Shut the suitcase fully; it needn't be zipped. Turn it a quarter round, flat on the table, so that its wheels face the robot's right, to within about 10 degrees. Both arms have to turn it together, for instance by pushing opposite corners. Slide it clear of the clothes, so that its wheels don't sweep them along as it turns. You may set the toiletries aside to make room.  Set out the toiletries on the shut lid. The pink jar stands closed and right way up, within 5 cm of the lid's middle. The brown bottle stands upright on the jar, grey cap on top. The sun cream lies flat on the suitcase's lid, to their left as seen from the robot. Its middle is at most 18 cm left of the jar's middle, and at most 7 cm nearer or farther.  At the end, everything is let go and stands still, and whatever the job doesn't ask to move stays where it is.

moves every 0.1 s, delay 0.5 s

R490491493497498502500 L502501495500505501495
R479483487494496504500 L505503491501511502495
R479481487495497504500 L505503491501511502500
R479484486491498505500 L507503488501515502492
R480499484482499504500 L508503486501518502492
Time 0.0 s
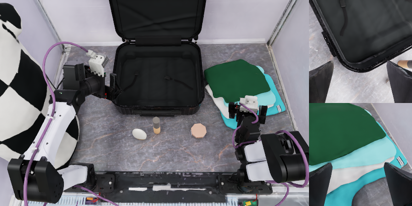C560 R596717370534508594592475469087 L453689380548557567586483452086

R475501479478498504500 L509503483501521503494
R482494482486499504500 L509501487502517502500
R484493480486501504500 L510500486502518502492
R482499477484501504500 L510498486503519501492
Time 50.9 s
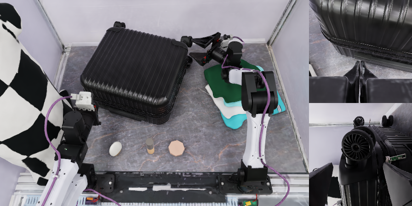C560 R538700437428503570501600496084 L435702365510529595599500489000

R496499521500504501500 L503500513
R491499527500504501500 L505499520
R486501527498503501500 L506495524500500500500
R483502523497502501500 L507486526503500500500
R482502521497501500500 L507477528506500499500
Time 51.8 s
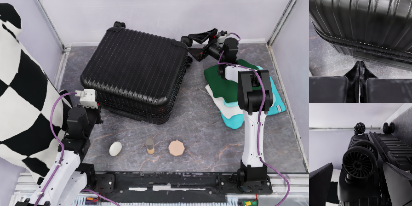C560 R534699445430502571501600498084 L436710369510539592599500489000

R502501501499501501460 L502474509508500499500
R502495501501501501460 L502476508507500499500
R502495501501501501460 L502478507506500499500
R502495501501501501460 L501484504504500499500
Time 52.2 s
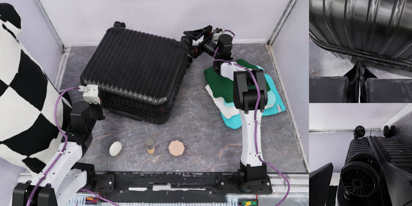C560 R530700449430503572502600497079 L437710373510538592599500489000

R493495494501496501490 L501491502503500499500
R483495487501491501490 L500497501
R476496474501488501490 L499496504502501500500
R470498462500485501490 L497493508
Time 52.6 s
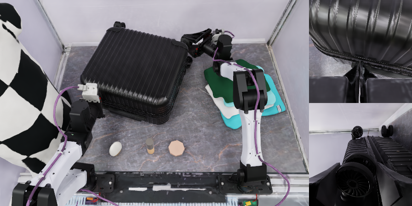C560 R530701449430505572502600495059 L437706375510534593599500489000

R467499457500484501490 L496491509503502499500
R472499449500487500490 L494491513502503500500
R475500444499490499490 L492490517502504500500
R479500435499494499490 L491491522501506500500
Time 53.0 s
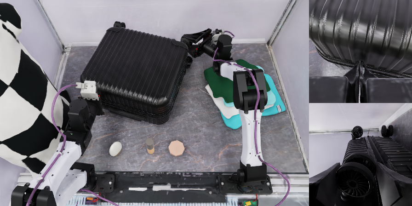C560 R530701449430505572502600495059 L438702376510530595599500490000

R480500431498496499490 L493492525500508500500
R480500429498498499490 L496493527500510500500
R479500429498499500490 L501494528500512500500
R479500430498500500490 L505496529499514500500
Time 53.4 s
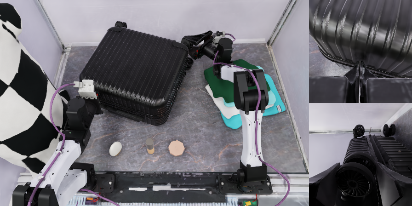C560 R532701444433502574500600497059 L434701377507531595600499493000

R478499431499501500490 L510495529500515499500
R478499432499501500490 L515495530499519498500
R478499433500500500490 L519496530498523497500
R480498435500501501490 L523498530497527497500
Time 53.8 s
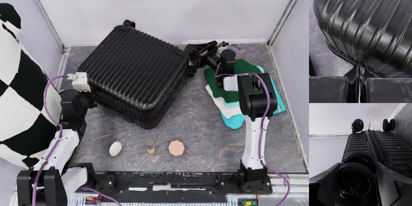C560 R535701432442503581501600497058 L427702384504535593600499496000

R485498438501503500460 L528500528496530497500
R486498439502503499460 L533502525495531497500
R487498440502504499460 L537504522494532496500
R487498441502504499490 L542505519494533495500
